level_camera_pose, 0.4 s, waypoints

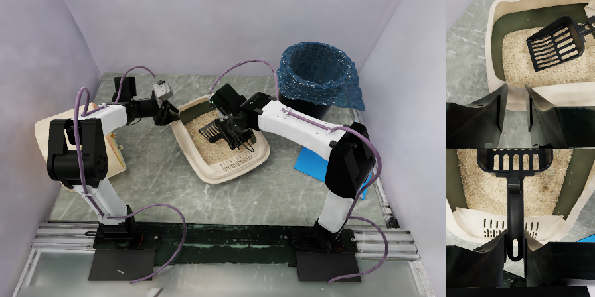R 48 712 472, -18 91 37, 82 -8 57, 22. L -153 714 601, 85 35 39, 39 8 -92, 26. Camera 848, 1 84 54, 100 -2 0
R512678368482591537582492557022 L462679400585535539539508408026

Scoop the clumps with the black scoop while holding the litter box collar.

R511686367481591536582495557000 L461685397583541537541500409026
